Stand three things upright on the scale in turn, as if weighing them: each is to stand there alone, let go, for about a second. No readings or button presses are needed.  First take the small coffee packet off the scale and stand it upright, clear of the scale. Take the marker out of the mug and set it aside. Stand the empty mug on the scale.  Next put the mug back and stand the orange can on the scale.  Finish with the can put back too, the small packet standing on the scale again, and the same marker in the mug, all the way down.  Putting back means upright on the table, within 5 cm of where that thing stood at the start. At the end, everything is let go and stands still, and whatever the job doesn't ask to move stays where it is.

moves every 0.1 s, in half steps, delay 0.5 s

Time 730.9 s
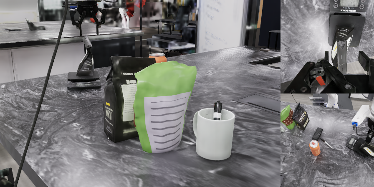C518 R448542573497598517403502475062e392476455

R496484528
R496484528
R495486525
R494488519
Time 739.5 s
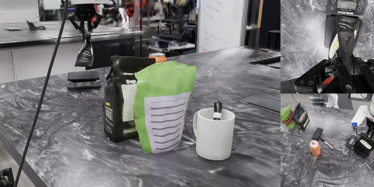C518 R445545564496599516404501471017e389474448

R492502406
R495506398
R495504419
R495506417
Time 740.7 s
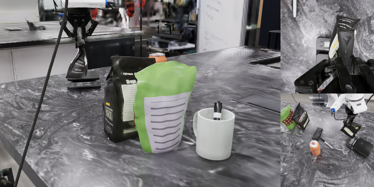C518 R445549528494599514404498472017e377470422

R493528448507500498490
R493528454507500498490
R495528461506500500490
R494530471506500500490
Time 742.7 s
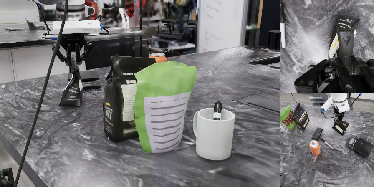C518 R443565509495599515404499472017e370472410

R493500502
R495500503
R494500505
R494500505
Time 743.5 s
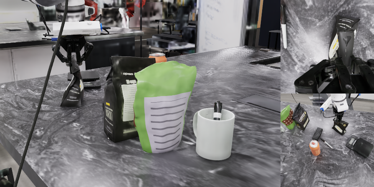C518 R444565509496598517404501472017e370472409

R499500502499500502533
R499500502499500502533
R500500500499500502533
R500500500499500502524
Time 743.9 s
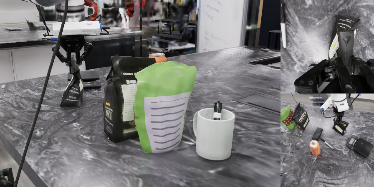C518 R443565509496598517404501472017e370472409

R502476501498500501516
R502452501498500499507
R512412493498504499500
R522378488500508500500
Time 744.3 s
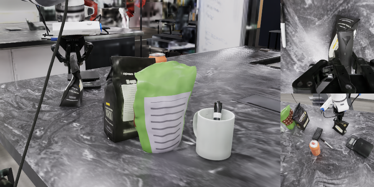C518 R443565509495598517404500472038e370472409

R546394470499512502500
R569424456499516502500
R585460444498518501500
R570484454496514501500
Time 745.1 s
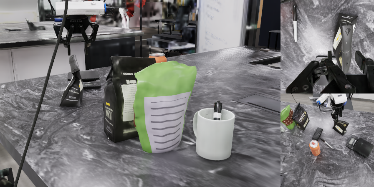C518 R450549506495598521403500478050e369473407

R581494451490506497500
R586490450490508497500
R594488444492508500500
R579490452492506500500
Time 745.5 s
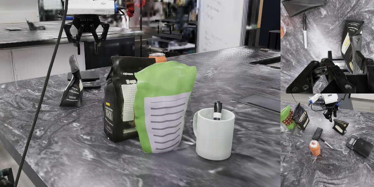C518 R459548501495597523401499483050e371472408

R581490451492506500500
R583490452492508500500
R591490446492508500500
R574490455494506500500
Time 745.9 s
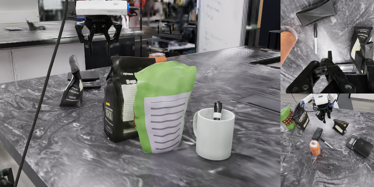C518 R470548495496597523401499487050e374471410

R576492454493506502494
R580490457495508503494
R589488453495510503495
R574490462495508503500
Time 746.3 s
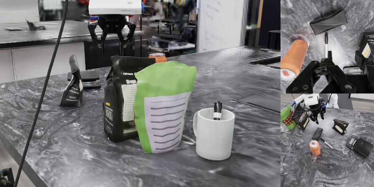C518 R482547488498597523400499492050e378471414

R578490461497508503500
R580490461497508503500
R590488456497508503500
R574490462497506503500
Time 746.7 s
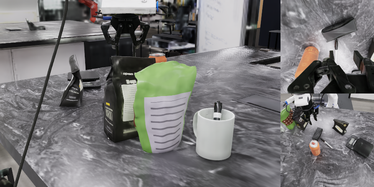C518 R491547482499597523400499496044e382470417

R577490460497506503500
R582490457497508503500
R590488452497508503500
R575490460495506503500
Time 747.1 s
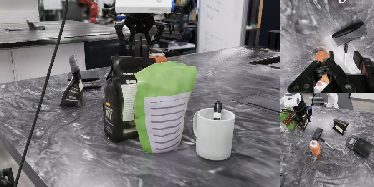C518 R501546477499597523400499501044e387470422

R578492456495506503500
R580494455497506503500
R587492447498508501500
R572494455497506503500
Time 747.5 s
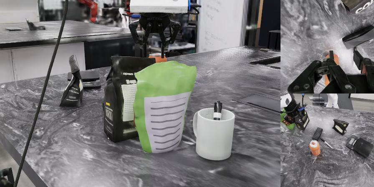C518 R511545471500597524400499505044e393471427

R575496451497506503500
R577496450497506503500
R586496442497508503500
R571498452497506503500
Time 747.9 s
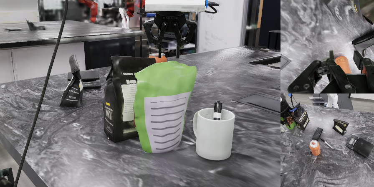C518 R521544465501597525400499509044e400473432

R572500448497504503500
R575500445499504504500
R575500443499506504500
R577502431499506504500
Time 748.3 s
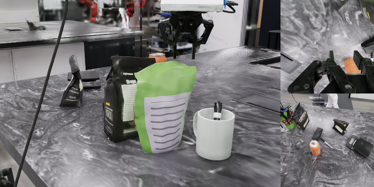C518 R531543458502597525401499513044e408476436

R575506422498508506500
R561506435498506506500
R553510428498506506500
R544514423498506506500
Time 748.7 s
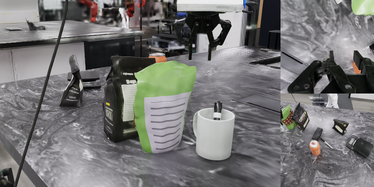C518 R540543452503596526401499516044e417481438

R528518419500506506500
R516520419502504507500
R508518440502504507500
R498518451502502507500
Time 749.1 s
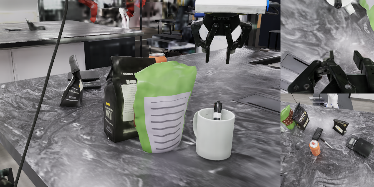C518 R548543441503596526402498521044e427487437

R492518464
R488518469
R487518473
R483518474
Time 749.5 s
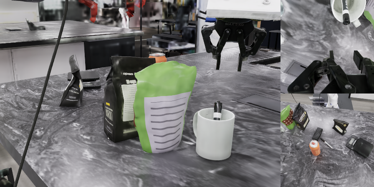C518 R550546430502596527403496523044e431490435

R482518476501502504500
R480516477
R478514477
R478512475
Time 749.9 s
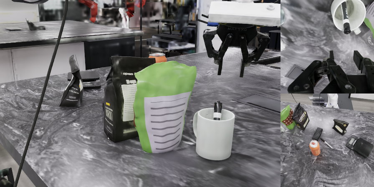C518 R550548427501596527403495523044e432491434

R478510475499502502500
R483506478
R487504481
R490504485
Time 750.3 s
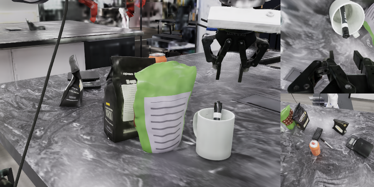C518 R548550426500596527403493524044e431490434

R492502485
R492502485
R492502485
R491502487
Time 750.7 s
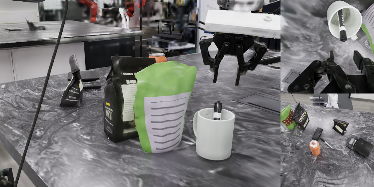C518 R547551425499596528403492524044e431490433

R494502492
R496500499
hold
hold
hold
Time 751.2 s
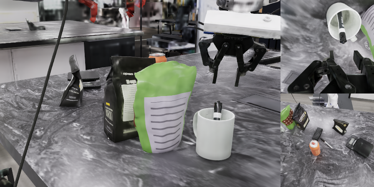C518 R546551423499596527403492525044e430489433

hold
R503500497
hold
hold
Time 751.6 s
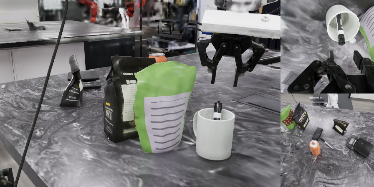C518 R545551423499596527403492524044e429488433

hold
hold
hold
R498518501
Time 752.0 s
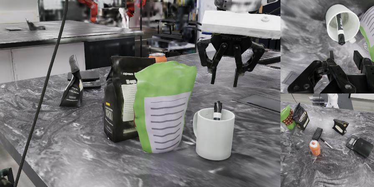C518 R546551423499596527403492524044e429488433

R491536502500496500500
R491536502
R487544500
R487540500
R487538502
R487530502
R488526505
R488522505
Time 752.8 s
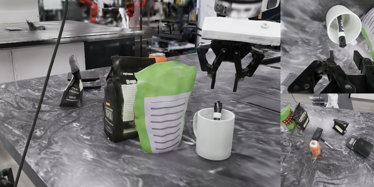C518 R545555423499596527403492524044e429488433

R488520505
R488520505
R489520503
R489516503
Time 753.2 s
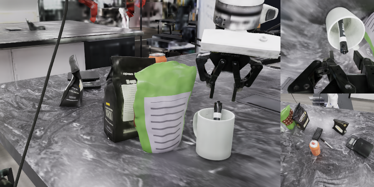C518 R545561423499596527403492524044e429488433

R491512503
R491506503
R491502503
R491500503
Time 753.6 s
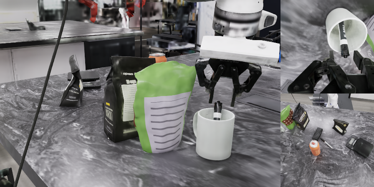C518 R545563423499596527403492523044e429488433

R491500503
R491500503
R494500500
R496500499
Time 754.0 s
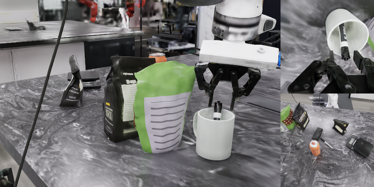C518 R545565423498596527403492523044e429488434

R497500495
R499500496
hold
hold
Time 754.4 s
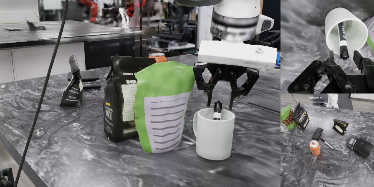C518 R544565424499596528403492522044e428488434

hold
hold
R502500501500500500460
R502500499500500500460
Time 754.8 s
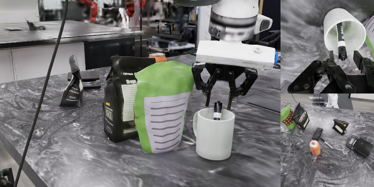C518 R543565423499596527403492523044e428487434

R502500499500500500460
R502500499500500500467
R502500499500500500476
R502500501500500500483
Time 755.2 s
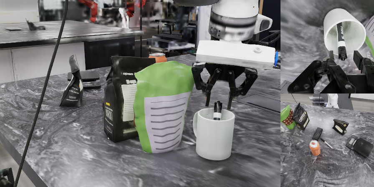C518 R543565423499596527403492523037e428487434

R505482504500500500483
R506464508500500500483
R509420519
R508382528
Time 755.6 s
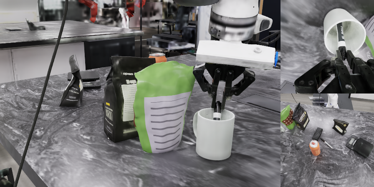C518 R543565423499596527403492523017e428487434

R506352542
R505338547503504505490
R504382564510502503490
R504432578516498501490
R505476595525496501490
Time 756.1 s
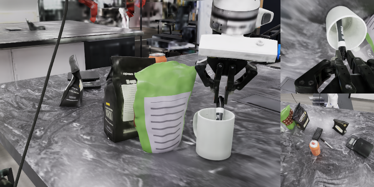C518 R545555426501596527402495521017e427487434

R501496582524498503490
R505508583527498502490
R510518584529496500490
R516526594534496498490
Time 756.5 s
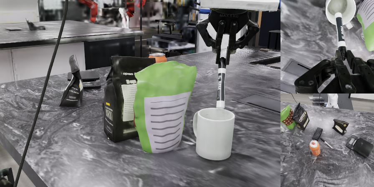C518 R546537435502595530402497519017e427487433

R516524578530496496490
R523528576531494495490
R529530578533492493490
R532532581535492494490
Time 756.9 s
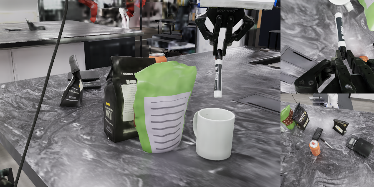C518 R547538445501592538401495516017e427487434

R539538585536492492490
R544540584536492492490
R540532570529494494490
R543532567529494494490
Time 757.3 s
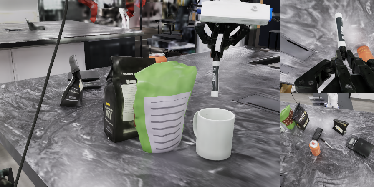C518 R549541457502587550401495512017e428488435

R547532568527494493490
R541520552523496494490
R543526546518496495490
R540528541516496496490
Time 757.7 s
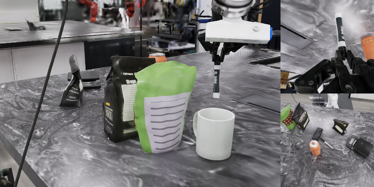C518 R553548470502578563400497507017e432491436

R537524536516498496490
R534528527513498498490
R528528517511500499490
R524524511509500498490
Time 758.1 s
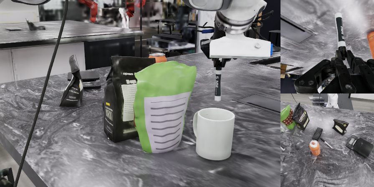C518 R556552477502573568400499505017e435494437

R522520509509500498490
R520514510509500498490
R518512510509500498490
R517512507509502498490
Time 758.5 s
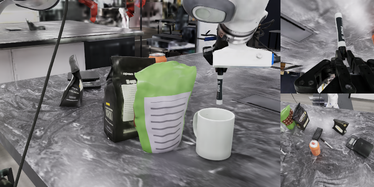C518 R559558481502571570400499503017e438497438

R517514507509502498490
R515514506509502498490
R513510506509500498490
R510504507509500498490
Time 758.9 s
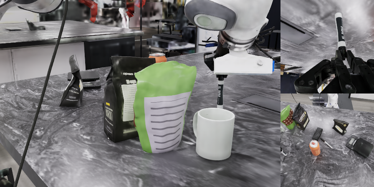C518 R559561481502571570400499503017e439499438

R510500507509502498490
R510498507509502498490
R510498507508502500490
R507500504508500500490
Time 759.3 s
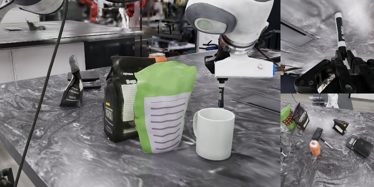C518 R560563481502571570400500503017e439499438

R506500502
R504500501
hold
R501496502
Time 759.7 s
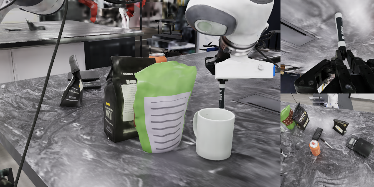C518 R561563482502570572400500504017e440500438

R501496502
hold
hold
hold
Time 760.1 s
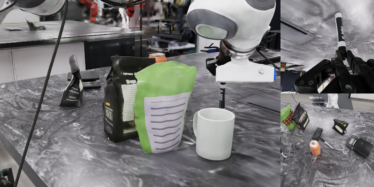C518 R561564481503568573400500504017e440500437

hold
R496500499
R496500499
R496500499
